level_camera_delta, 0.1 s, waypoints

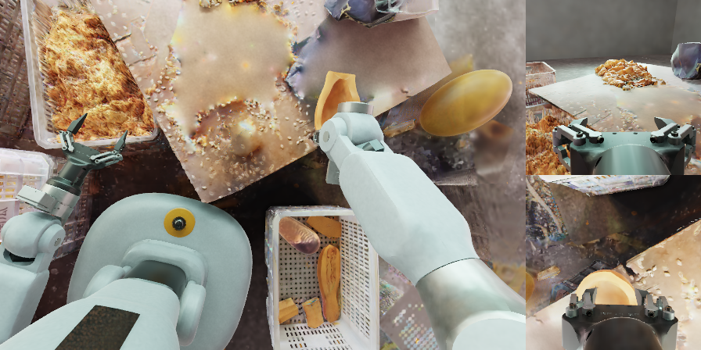R 290 714 130, 28 94 17, -96 26 13, 59. L -293 717 160, 38 25 89, 92 -1 -38, 102. Camera 1162, 14 99 4, 99 -14 0

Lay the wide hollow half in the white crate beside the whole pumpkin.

R493501526499496500499 L500500500
